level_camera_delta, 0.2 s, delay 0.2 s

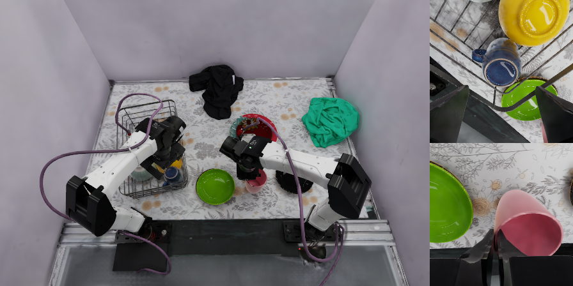R 89 856 359, 2 95 31, 100 -3 0, 5. L -191 811 383, -24 95 17, 58 0 81, 84. Camera 960, -2 86 51, 100 3 0

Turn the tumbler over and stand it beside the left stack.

R500500499500500500521 L500500500500500500499
